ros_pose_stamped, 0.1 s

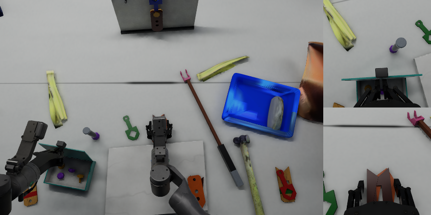R 653 39 20, 82 5 -58, 7 -100 1, 59. L 529 351 148, 48 -7 -87, -15 -99 -1, 5. Camera 451 8 864, 30 3 -95, 2 -100 -2
right_pose: {position: {x: 0.6528, y: 0.0393, z: 0.0200}, orientation: {x: -0.887, y: -0.034, z: -0.460, w: 0.011}}
right_gripper: {position: 0.0590}
left_pose: {position: {x: 0.5294, y: 0.3513, z: 0.1476}, orientation: {x: 0.965, y: -0.073, z: 0.252, w: 0.015}}
left_gripper: {position: 0.0054}

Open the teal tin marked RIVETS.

right_pose: {position: {x: 0.6517, y: 0.0404, z: 0.0188}, orientation: {x: -0.887, y: -0.034, z: -0.460, w: 0.012}}
right_gripper: {position: 0.0589}
left_pose: {position: {x: 0.5298, y: 0.3512, z: 0.1477}, orientation: {x: 0.965, y: -0.073, z: 0.252, w: 0.015}}
left_gripper: {position: 0.0052}
